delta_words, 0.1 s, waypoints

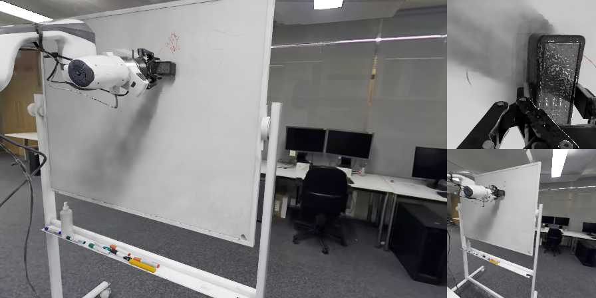R -257 -138 933, 35 -20 92, -7 -98 -19, 50. Camera 713, 1 17 98, 100 -5 0

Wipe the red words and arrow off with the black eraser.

R right 11 up 3 away 1 cw 2 tipleft 1 close 39
